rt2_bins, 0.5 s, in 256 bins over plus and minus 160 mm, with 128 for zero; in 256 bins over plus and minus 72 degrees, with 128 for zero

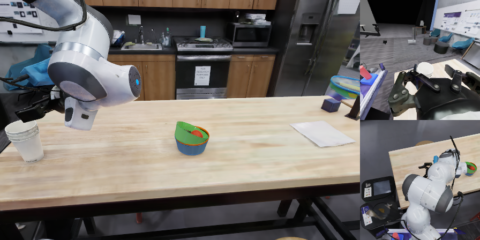R 418 0 193, 14 94 -32, 99 -13 4, 88. Camera -65 -459 459, 87 8 -49, 11 -99 2

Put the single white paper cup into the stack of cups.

0 128 128 128 128 128 128 0
